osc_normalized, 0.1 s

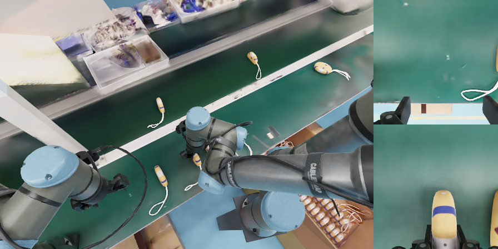R 284 -183 41, 0 0 -100, 33 -94 0, 27. L 141 130 200, 0 0 -100, 34 -94 0, 88. Camera 0 -92 822, 50 -10 -86, -19 -98 0

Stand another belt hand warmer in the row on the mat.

[-0.002, -0.001, -0.021, 0.000, 0.000, 0.000, 1.00, 0.000, 0.000, 0.000, 0.000, 0.000, 0.000, -1.00]
